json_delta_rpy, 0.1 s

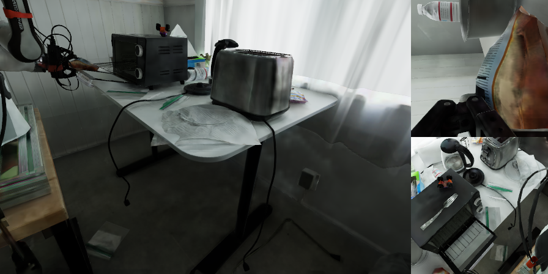R 297 566 63, 90 40 -18, -16 -8 -98, 51. Camera 119 -658 250, 56 67 -48, 78 -63 3

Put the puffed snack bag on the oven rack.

{"arm": {"position": {"x": 4.2, "y": -1.9, "z": 15.3}, "rotation": {"roll": 0.8, "pitch": -1.5, "yaw": -1.3}, "grip": 0.58}}
